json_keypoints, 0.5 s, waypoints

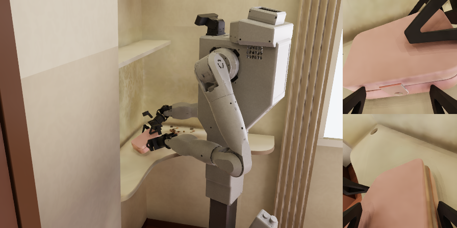R 502 74 94, 1 90 -43, 85 -24 -47, 90. L 419 118 68, 87 -25 -43, -28 -96 0, 76. Camera -704 1462 891, 56 -76 -34, -81 -59 0
{"right": {"points": [500.3, -34.0, 146.0, 455.0, 87.3, 120.3, 548.5, 61.3, 68.5]}, "left": {"points": [314.6, 148.4, 119.3, 405.5, 72.5, 67.8, 432.1, 164.5, 68.0]}}

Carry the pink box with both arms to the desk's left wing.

{"right": {"points": [490.9, 83.3, 143.1, 400.1, 176.8, 122.8, 493.5, 191.5, 67.6]}, "left": {"points": [265.5, 182.8, 113.6, 384.8, 146.6, 79.3, 374.8, 242.3, 78.7]}}
